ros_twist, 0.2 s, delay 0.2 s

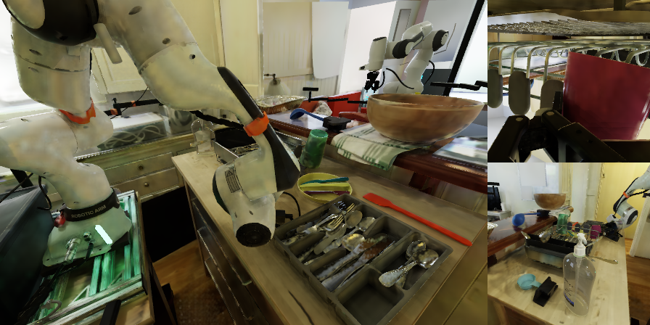R 514 -133 94, 58 81 -12, -81 59 1, 72. Camera 181 -646 425, 42 80 -44, 87 -49 -6

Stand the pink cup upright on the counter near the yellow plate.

twist: {linear: {x: 0.000, y: 0.000, z: 0.012}, angular: {x: -0.01, y: -0.01, z: 0.00}}
gripper: {position: 0.032}
